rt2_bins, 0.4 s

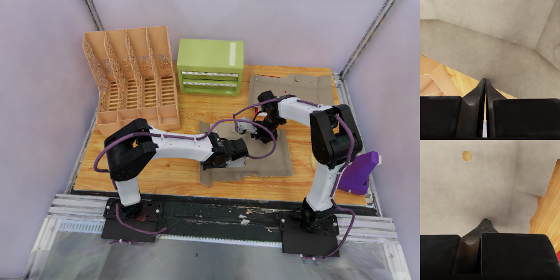R 319 -168 18, -1 23 -97, 99 10 1, 0. L 207 71 61, 46 7 -89, -88 -10 -46, 0. Camera -197 22 895, 50 3 -87, 7 -100 0

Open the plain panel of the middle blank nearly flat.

0 128 128 128 128 128 128 255 127 135 121 127 128 128 255
